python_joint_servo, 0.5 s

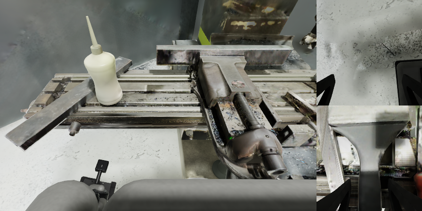R joints -62 82 -66 -52 62 25 -50, 402 -660 21, 52 4 -85, 5 -100 -2, 49. L joints 52 31 13 -132 2 47 -3, 279 308 -360, 47 16 -87, -9 -97 -23, 89. Torso joints 700. Base. Camera 63 61 362, 69 0 -72, 0 -100 1
right.servo_j([-1.080, 1.439, -1.150, -0.912, 1.083, 0.434, -0.873])
right.gripper.move(0.049)
left.servo_j([0.911, 0.542, 0.222, -2.301, 0.036, 0.818, -0.048])
left.gripper.move(0.089)
torso.move(0.700)
base.move(0.000, 0.000, 0.000)

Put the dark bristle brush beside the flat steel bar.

right.servo_j([-1.067, 1.424, -1.142, -0.897, 1.084, 0.425, -0.868])
right.gripper.move(0.007)
